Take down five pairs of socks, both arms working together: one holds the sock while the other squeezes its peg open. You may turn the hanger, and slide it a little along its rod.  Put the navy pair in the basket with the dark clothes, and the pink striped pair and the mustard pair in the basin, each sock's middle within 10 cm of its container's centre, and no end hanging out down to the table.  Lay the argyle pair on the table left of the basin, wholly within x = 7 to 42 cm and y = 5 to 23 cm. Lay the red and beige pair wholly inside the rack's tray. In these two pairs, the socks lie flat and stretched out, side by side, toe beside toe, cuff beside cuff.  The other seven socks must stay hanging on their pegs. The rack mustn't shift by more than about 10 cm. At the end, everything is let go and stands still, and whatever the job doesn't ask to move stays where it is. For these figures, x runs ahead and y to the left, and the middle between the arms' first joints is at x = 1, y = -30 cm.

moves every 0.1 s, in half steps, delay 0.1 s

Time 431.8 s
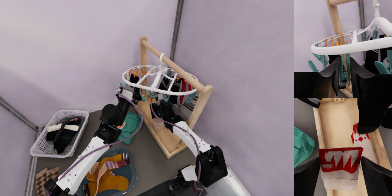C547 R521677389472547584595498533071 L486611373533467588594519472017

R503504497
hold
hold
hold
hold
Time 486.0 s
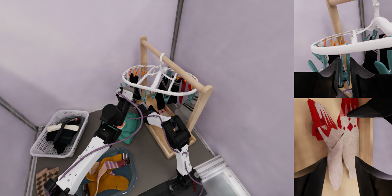C547 R521711401533560573569432526047 L486611373533467588594519472017

R497506501500500500494
R499504502
R499504502
R499504502
R497504501
R499504502
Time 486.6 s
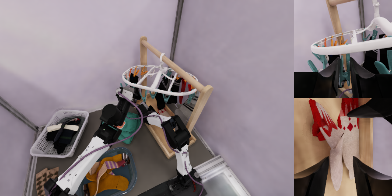C547 R521711401533560573568432526041 L486611373533467588594519472017

hold
hold
hold
hold
R503490503505502493500
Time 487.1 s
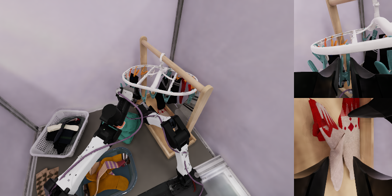C547 R521712401533560573569432526041 L486611373533467588594519472017

R508482506510504487500
R514478508514504482495
R518478510516506478495
R517488507512504481492
R516502502507502483492
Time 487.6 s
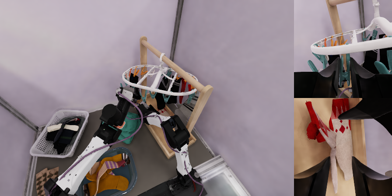C547 R523708404540552576564425518035 L486611373533467588594519472017

R513512499503500488493
R517518496500500489493
R519522497500502489495
R519524497499502491500
R515520495497500492500
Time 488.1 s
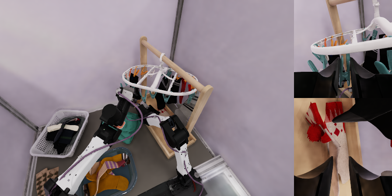C547 R524708405542547578561422515025 L486611373533467588594519472017

R512518492496500494500
R512512492496500494500
R513514490
R513514490496500494500
R513514490495502496500
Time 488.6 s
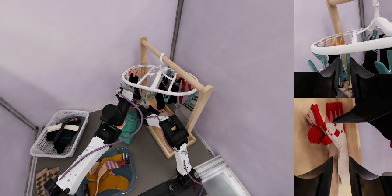C547 R524709405542546578559421515025 L486611373533467588594519472017

R510512491
R507508494
R507506494
R506506496
R506504496
R503502497
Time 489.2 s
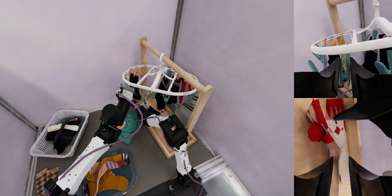C547 R525710404543547577558420516025 L486611373533467588594519472017

hold
hold
hold
hold
hold
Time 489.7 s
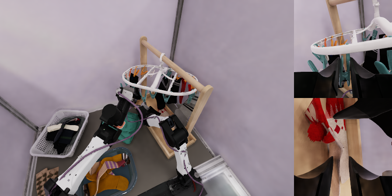C547 R525710404544547577558420517025 L486611373533467588594519472017

R497500501502500501475
R497500501502500501475
R497500501502500501485
R510496502500500496490
R516494502500502494492
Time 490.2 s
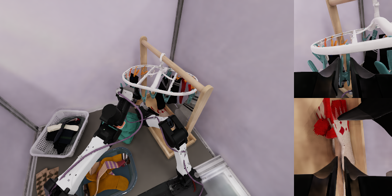C547 R523711404541548577560422516008 L486611373533467588594519472017

R516496502500502494492
R516494502499502493493
R516494502499502493493
R516494502499502493493
R516494502499502493493
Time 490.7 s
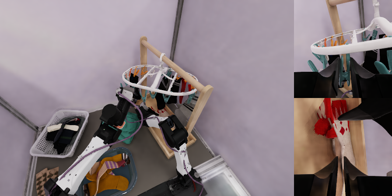C547 R523711404541548578561422516008 L486611373533467588594519472017

R516494502499502493493
R516494502499502493493
R516494502499502493493
R516494502499502493493
R516494502499502493493
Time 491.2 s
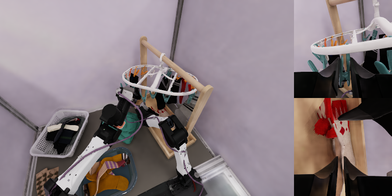C547 R523711404541548578561422516008 L486611373533467588594519472017

R516494502499502493493
R516494502499502493493
R516494502499502493493
R516494502499502493493
R516494502499502493493
R516494502499502493493
R497466481493500501493
R478440458486496512493
R463426439482494516493
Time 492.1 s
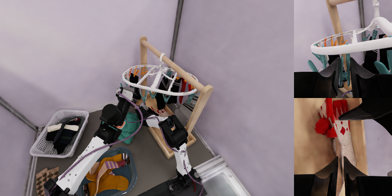C547 R523712403541550577561423518006 L486611373533467588594519472017

R452406432484494522500
R441414445492494529500
R423440435491490533500
R419466425488490534497
R425476425486490533497
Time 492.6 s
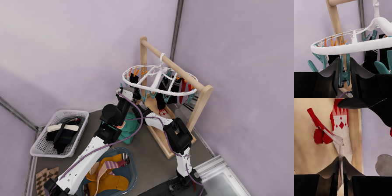C547 R518702391538559572565428525004 L486611373534467588594519472017

R419474423489490537497
R417468424490492539497
R418468427493494538497
R416472422490492539497
R415474419489492541497
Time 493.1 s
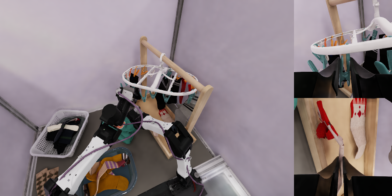C547 R509702378529567568571437532004 L486611373534467588594519472017

R422474427488494538497
R423474429485492546497
R425480430481492551497
R419488434476488564497
R426494439472484566497
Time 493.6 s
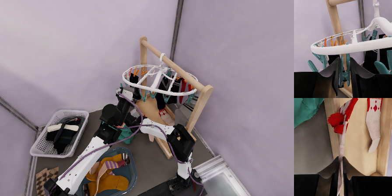C547 R500700369515575565580452537004 L486611373534467588594519472017

R438500446470482568497
R437498454470482568497
R436494462471482570497
R431490467470482572497
R430482466470480572497
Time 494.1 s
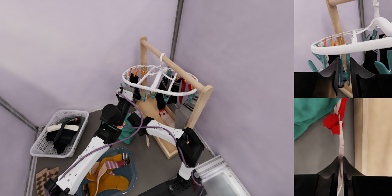C547 R497704362488585551587484546004 L486611373534467588594519472017

R426472469468480571497
R425462471466480570497
R427456472465480570497
R432452470462480566497
R435448469462480566497
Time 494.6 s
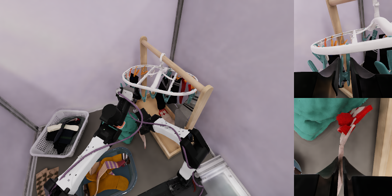C547 R493705361462586534586519548004 L486611373534467588594519472017

R436444467462478566497
R433440468461478568497
R432440470461478568497
R434442472459478567497
R435440473458480565497
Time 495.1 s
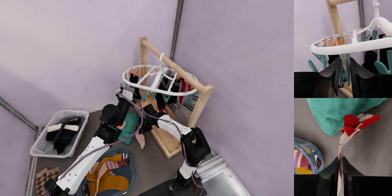C547 R489702359440578517576549542004 L486611373534467588594519472017

R439434475458482565497
R442426478457486562497
R445418481455490561497
R450416486454494559497
R453414489452494558497
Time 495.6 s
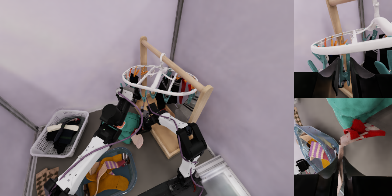C547 R485701357422563497561577522004 L486611373534467588594519472017

R454412490453496556497
R459412489453496556497
R462412488453496556497
R467414486450494557497
R474424480447494554497
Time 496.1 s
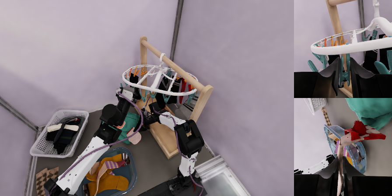C547 R480694358410543491543590495004 L486611373534467588594519472017

R477430477445492553497
R483436478460490544497
R486438481476486536497
R492442482490484528497
R496450479497482523497
